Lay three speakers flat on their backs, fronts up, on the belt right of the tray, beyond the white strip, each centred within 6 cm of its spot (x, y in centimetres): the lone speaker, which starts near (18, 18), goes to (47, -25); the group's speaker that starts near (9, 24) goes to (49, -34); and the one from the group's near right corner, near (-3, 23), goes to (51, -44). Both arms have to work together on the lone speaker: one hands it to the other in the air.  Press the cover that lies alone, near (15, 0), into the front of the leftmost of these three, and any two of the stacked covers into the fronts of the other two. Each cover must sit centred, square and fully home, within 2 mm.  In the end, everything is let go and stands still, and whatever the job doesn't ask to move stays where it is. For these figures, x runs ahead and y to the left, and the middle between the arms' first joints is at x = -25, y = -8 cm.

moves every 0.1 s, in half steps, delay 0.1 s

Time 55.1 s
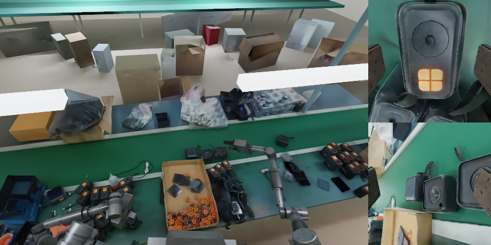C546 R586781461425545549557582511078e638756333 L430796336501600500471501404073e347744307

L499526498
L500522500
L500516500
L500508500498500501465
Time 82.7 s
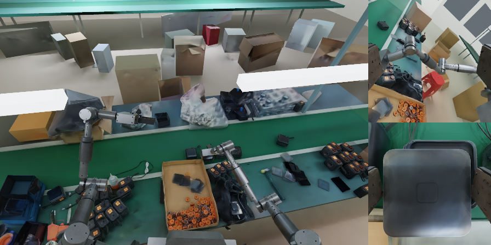C546 R552799455489586550598501519073e608754342 L468678417599515498508436423078e384732357

R504502513
R507504517
R507502515
R504506511e487500500
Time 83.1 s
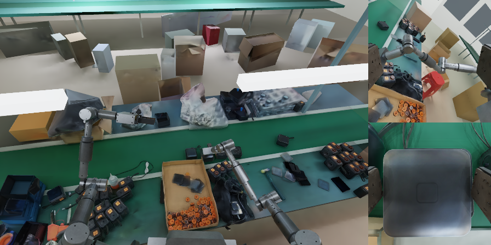C546 R553800458489586550598501519073e608752343 L468678417599515498508436423078e384732357

R502510508e486502496
R501510504
R503510503
R503510503
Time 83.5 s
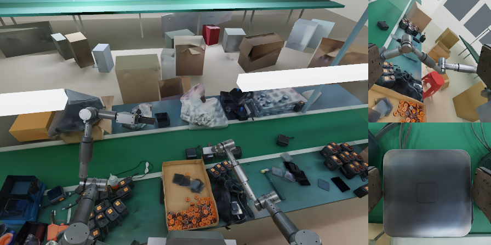C546 R554801459489586550598502519073e607752343 L468678417599515498508436423078e384732357

R503510503
R503508501
R503508501
R503508501
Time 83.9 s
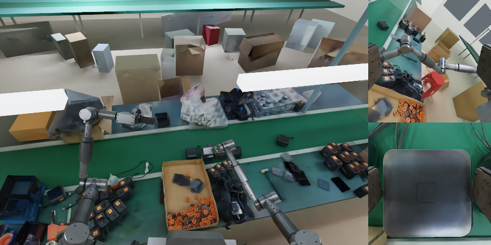C546 R554803460489586550598502519073e607752343 L468678417599515498508436423078e384732357

R503508501
R501504502500502500514
R500500500500500500505
hold
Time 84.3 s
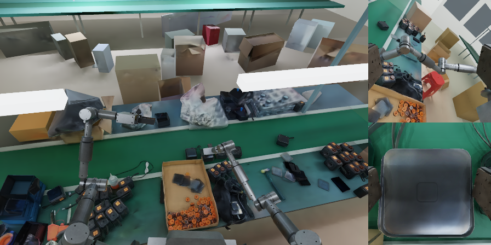C546 R555804460489586550598502519078e607752343 L468678417599515498508436423078e384732357

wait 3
R500494500
R500488500
R500484500
R501484502e489500499
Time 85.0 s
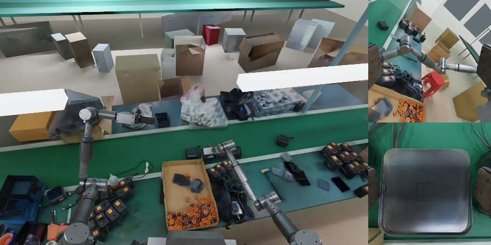C546 R555803460489586550598501519078e606752343 L468678417599515498508436423078e384732357

R501490502e489500497
hold
hold
hold
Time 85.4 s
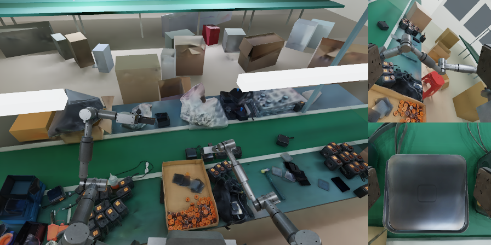C546 R555801460489586550598502519078e605751344 L468678417599515498508436423078e384732357

R499504498487500498468
R499508498475500495468
R496502501484500497486
R497502503
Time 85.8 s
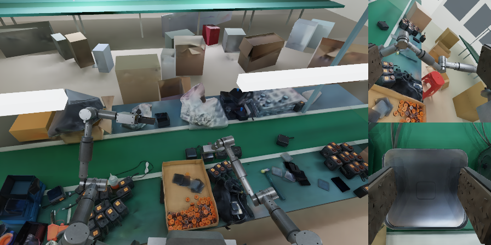C546 R555802460491591541598501519049e602747347 L468678417599515498508436423078e384732357

R500504500
R500506500
R500506500
R500504500
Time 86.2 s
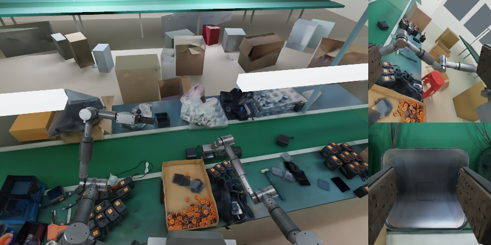C546 R555803460491591540598501518048e602745348 L468678417599515498508436423078e384732357

R500506500
R500506500
R500506500e489506493
R500506500e489508491
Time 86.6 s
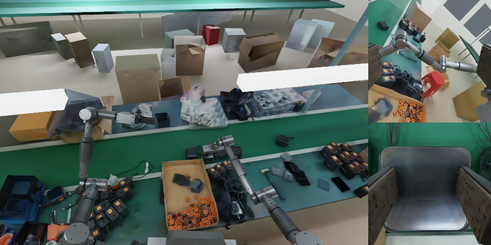C546 R555804460491591540598501519047e601746348 L468678417599515498508436423078e384732357

R499508496
R501508497
R501506497
R499504498
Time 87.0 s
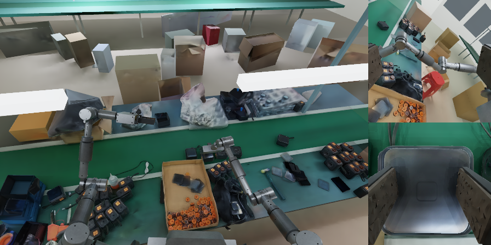C546 R555805460491591541598501519047e600747347 L468678417599515498508436423078e384732357

R499506496
R501506497
R501504497
hold
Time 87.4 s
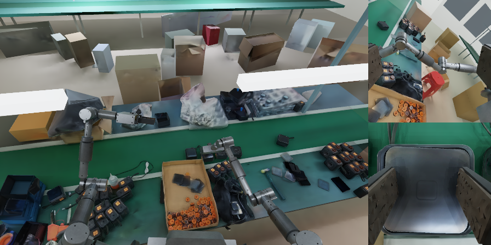C546 R555805460491591541598502519047e600747347 L468678417599515498508436423078e384732357

hold
hold
R500502500500496500500
R499502498500490500500
hold
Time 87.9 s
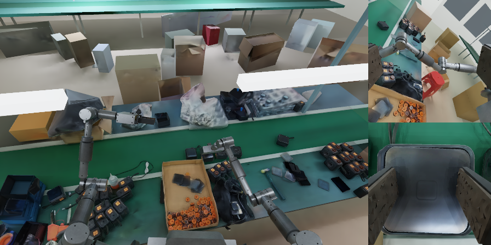C546 R555805460489591541598501522047e600747346 L468678417599515498508436423078e384732357

hold
R495490504502500499500
R488480510
R491480505
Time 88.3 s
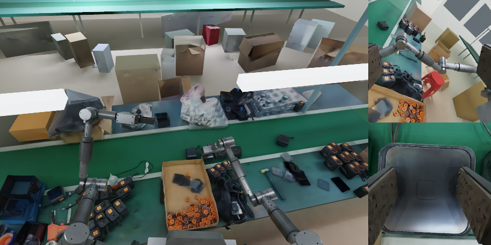C546 R554804460489591541597501523047e601747346 L468678417599515498508436423078e384732357

R494478500503498501500
R495468485
R493454471498496501500
R488438455498492501531
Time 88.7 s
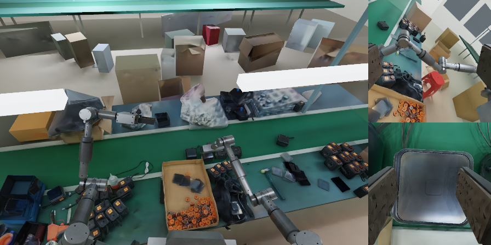C546 R552797457488591541597502524047e601748346 L468678417599515498508436423078e384732357

R485426444500488500531
R482424436500488500513
R481424433498488501500e493514485
R483432438498490501500e491510490
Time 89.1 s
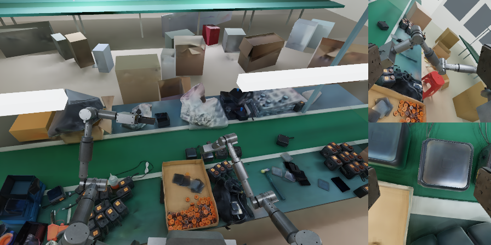C546 R548781444485591539594502534078e602750344 L468678417599515498508436423078e384732357

R483440447500492500500
R491458463500492500500
R495476478
R497490490
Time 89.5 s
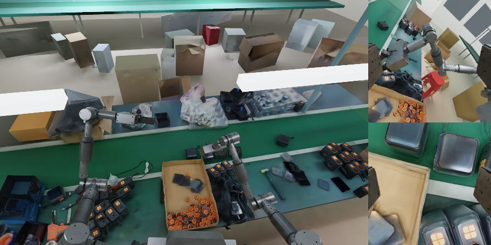C546 R546772436483591538592502538078e601751343 L468678417599515498508436423078e384732357

hold
hold
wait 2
R494504500500496500500e496498501
R476516497497486499500e487498500
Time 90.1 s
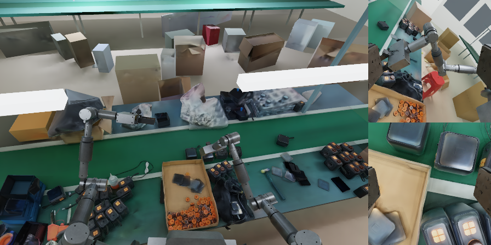C546 R546772435483591538592502539078e600751343 L468678417599515498508436423078e384732357

R452532494493474498500e475494499
R431546488493464498500e464492499
R412556479493454498500e455492497
R398566469491448499500e450488495
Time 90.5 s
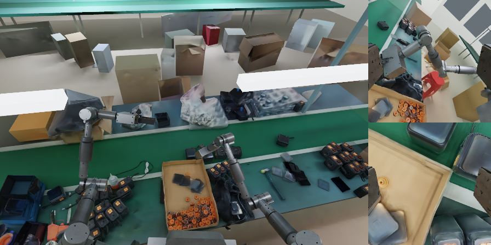C546 R532781433476593528578502562078e594750342 L468678417599515498508436423078e384732357

R391568461492444500500e448486495
R390568450492444502500e447486491
R396566442493448504500e450488488
R406560439495452506500e457490488
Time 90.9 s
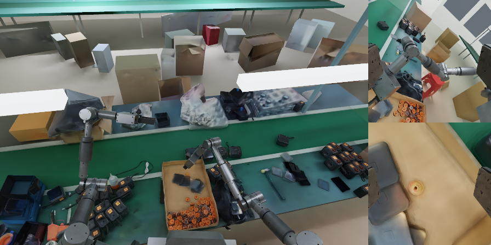C546 R510796423467594510546507588078e584747341 L468678417599515498508436423078e384732357

R421550443497458505500e464490490
R441538453497470503500e470490492
R464522471498482501500e482492497
R484508490500492500500e494496500
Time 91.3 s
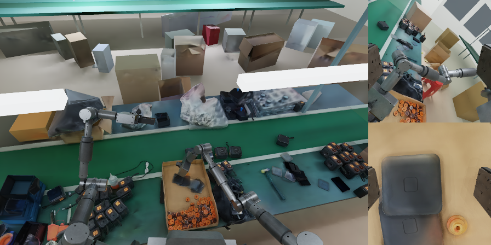C546 R497805414463593500524510597078e578746339 L468678417599515498508436423078e384732357

hold
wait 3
R501504497
R501508496
R500510494
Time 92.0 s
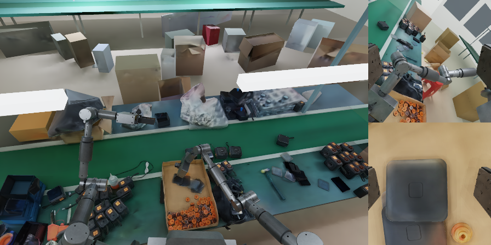C546 R497805413463593500524510597078e577746339 L468678417599515498508436423078e384732357

R498510494
R498510494498500501500
R500508494
R501506496
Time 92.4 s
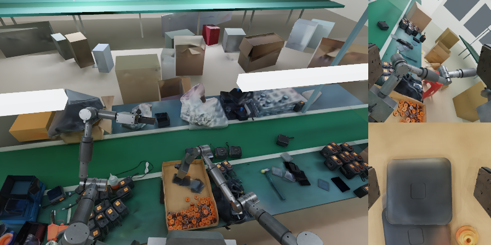C546 R497807412463593499524510597078e577747338 L468678417599515498508436423078e384732357

R499506496
R499506496
R499506496
R499506498500498500500
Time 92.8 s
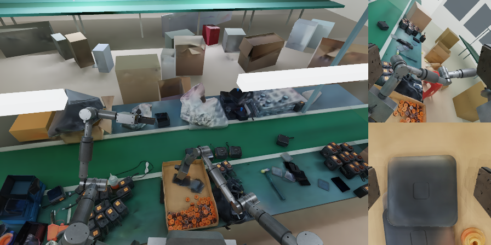C546 R497808411463593499524511597078e577747338 L468678417599515498508436423078e384732357

R499506496
R501506496
R501506497
R499506498e491498497
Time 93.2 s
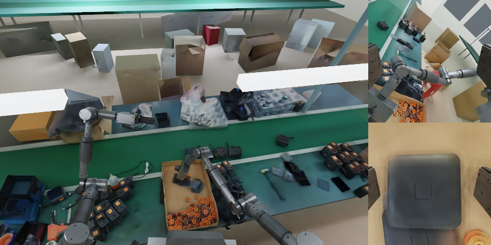C546 R497810411463593499523510597078e577748337 L468678417599515498508436423078e384732357

R499506496497500499500e490496495
R498506494
R499504498
hold
